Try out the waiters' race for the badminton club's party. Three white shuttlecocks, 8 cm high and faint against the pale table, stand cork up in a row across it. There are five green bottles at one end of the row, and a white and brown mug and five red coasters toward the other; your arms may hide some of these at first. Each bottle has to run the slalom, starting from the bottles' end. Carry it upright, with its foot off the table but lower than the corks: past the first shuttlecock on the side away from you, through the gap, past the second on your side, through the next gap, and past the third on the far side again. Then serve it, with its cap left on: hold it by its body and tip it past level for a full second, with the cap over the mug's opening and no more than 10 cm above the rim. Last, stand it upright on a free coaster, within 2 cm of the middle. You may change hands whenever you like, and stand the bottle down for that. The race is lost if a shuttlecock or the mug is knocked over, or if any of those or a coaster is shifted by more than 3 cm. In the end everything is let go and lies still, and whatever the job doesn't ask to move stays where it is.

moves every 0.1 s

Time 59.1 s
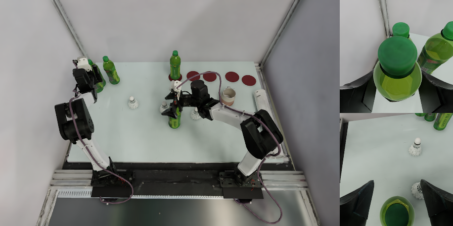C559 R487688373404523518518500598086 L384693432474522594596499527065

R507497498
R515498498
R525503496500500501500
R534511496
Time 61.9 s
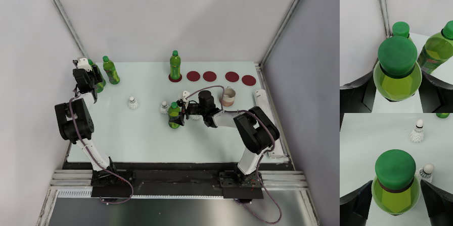C559 R495704371404521517518499598086 L384693432474522594596499527065

hold
hold
hold
hold
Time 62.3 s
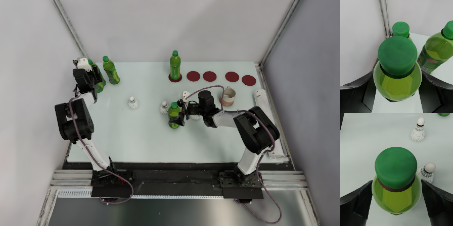C559 R495704371404521517517500598086 L384693432474522594596499527065

R500498500
R500498500
R500498501
R499498501
R499498500500501501460
R499498500500501501460
R499498500500501501460
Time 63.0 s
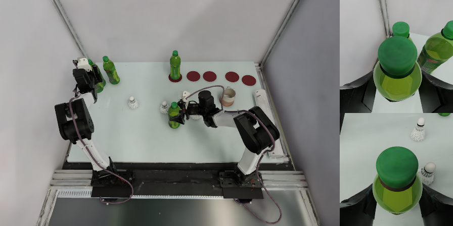C559 R495704371404521517517500599066 L384693432474522594596499527065

R499498501500501501460
R499498501500501501460
R500498501500501500460
R500492501
R500486500
R500476500
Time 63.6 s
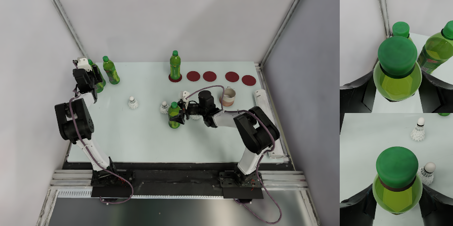C559 R495704371404522517518501598066 L384693432474522594596499527065

R500467500
R499462501
R497457503504499502490
R496460506506499504490
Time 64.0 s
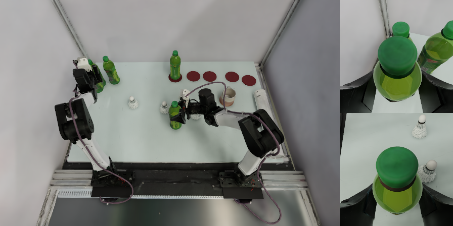C559 R496701370405525517519505598066 L384693432474522594596499527065

R496466505506499504490
R496471505506499504490
R496472505506499504490
R496471505507499504490
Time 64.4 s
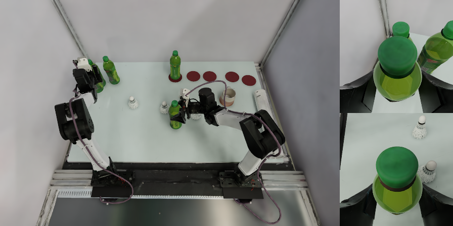C559 R496701370405525517519506598066 L384693432474522594596499527065

R495471506507499504490
R496472505507499504490
R497478504506499503490
R498490501503499502490
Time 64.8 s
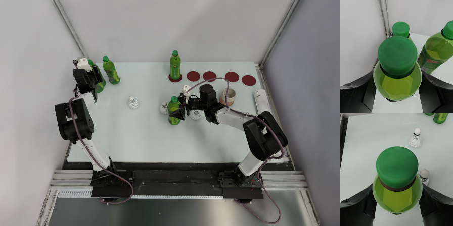C559 R495693371404521518518500598066 L384693432474522594596499527065

hold
R500505499
R500505499
R500505499
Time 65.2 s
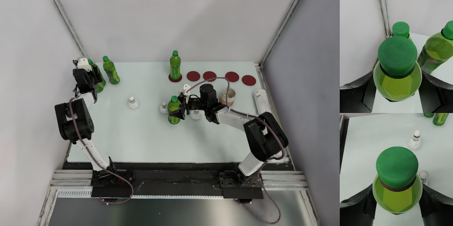C559 R495692371404521518518500598066 L384693432474522594596499527065

R500505500
R500505500
R500505500
R500505500
R500505500
R500504500
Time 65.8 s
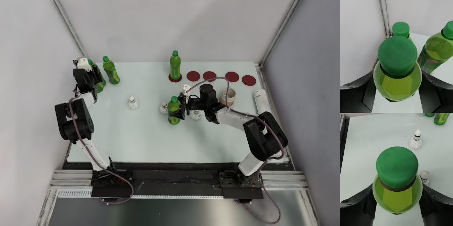C559 R495693371404521517518501598066 L384693432474522594596499527065

R500503500
hold
hold
hold
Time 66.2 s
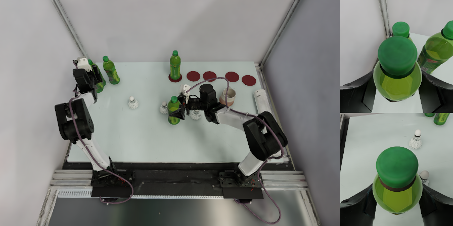C559 R495693371404521517518500598066 L384693432474522594596499527065

hold
R501502499
R501502499
R505503507500504500490 L508502500500501500490
R509504515500508500490 L517503500500503500490
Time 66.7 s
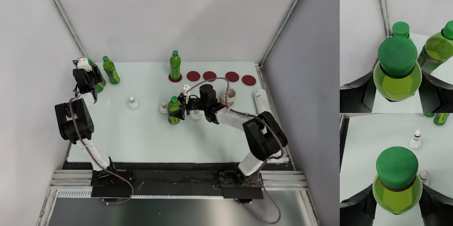C559 R495693371404520517518500598066 L384693432474522594596499527065

R515503529500515500490 L530504500500505500490
R519502541500521500490 L542502501501508500490
R520500549500524500490 L551496502502509500490
R519498552500525500490 L552492503503509500490
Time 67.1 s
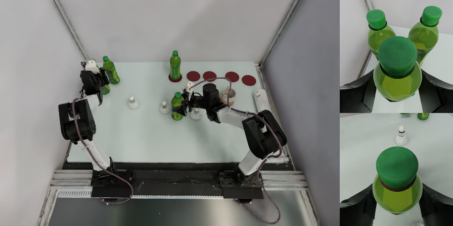C559 R500695379407521530531500595066 L394697431480524595598500521065

R516496555500526500490 L549490504503508500490
R514490558501526501490 L546491504502507500490
R514483561504527502490 L545494505502507500490
R517479562505528503490 L546497505501507500490
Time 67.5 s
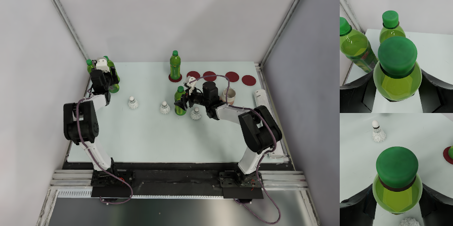C559 R505699393417525550553503585066 L411694432491522597600500509065

R525478558506530503490 L546499505501507499490
R531479555505532503490 L546499505500507499490
R538478549505533503490 L546499506500506499490
R543477545506534503490 L546499507500506499490
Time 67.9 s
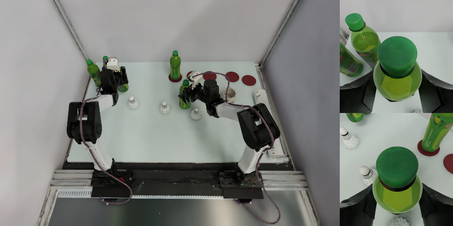C559 R514700404433526569573503569066 L426694433500522598600500500065

R547476540506534503490 L546499507500506499490
R550476535507534502490 L546499507500507499490
R553477530506534502490 L545499505500507499490
R556477525506534502490 L546499504500507499490
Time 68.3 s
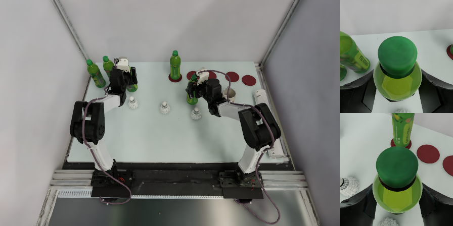C559 R526700412455527585589501546066 L440694432509521597600500491065

R558477521506534503490 L546501499500507499490
R559476518507535503490 L546501494500508499490
R560472517508535503490 L543501487500508499490
R560469517509535502490 L539502480499508499490
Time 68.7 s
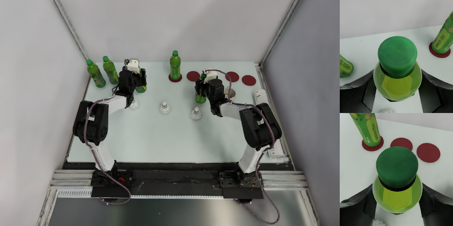C559 R541702416481529594598500520066 L454694429518521596598501481065

R560468516509535503490 L533502471499508499490
R561467515509535503490 L530498465500509499490
R553467513508532510490 L525495461501510498490
R545467512509530516490 L522494459502511498490
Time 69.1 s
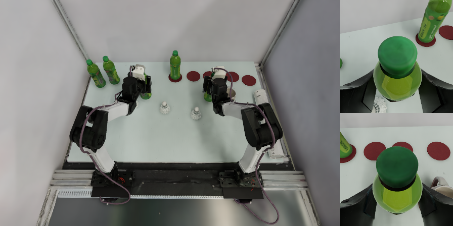C559 R555701418506527596600501493066 L461695418526523594596501473065

R535467511510526521490 L517495457502511498490
R529467511510524524490 L514497455501512499490
R526468510511522525490 L513499455501513499490
R525469510511522526490 L513499455500514500490
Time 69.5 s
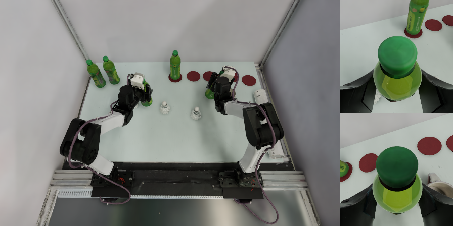C559 R562700420519526595595521475066 L463693404535521591593499464065

R520471508513521537490 L516501455500514500490
R515472506516521549490 L520503455499514501490
R510473505520521563490 L526507455498515501490
R507475504523522572490 L529511456497515502490
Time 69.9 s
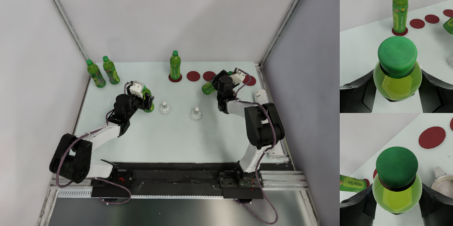C559 R565698421525526593572559464066 L467690391546516587588499453065

R506477502525522578490 L534515460496514503490
R504476502527522582490 L536517464495513503490
R504473503527521578490 L540517470494512504490
R504474504526519573490 L540517474494510504490
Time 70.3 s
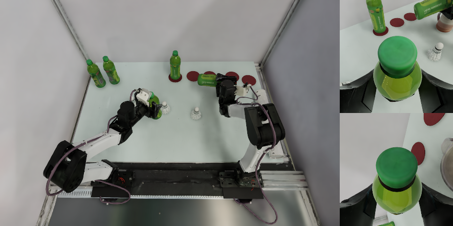C559 R565698420527526593510595471066 L479689379559516579580499440065

R505477505521515557490 L540517479495509504490
R505482504517512543490 L541515483495508503490
R505484503512509528490 L542515489496507503490
R505485502509506517490 L544515493496507503490
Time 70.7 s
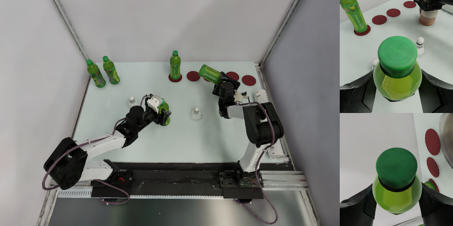C559 R566696421526525593471594483066 L491693371567520571573500431065

R504486501507505510490 L536518499498504501490
R504488501506504506490 L527520503499502500490
R504489501505504504490 L515520506
R503489501505503503490 L509521507
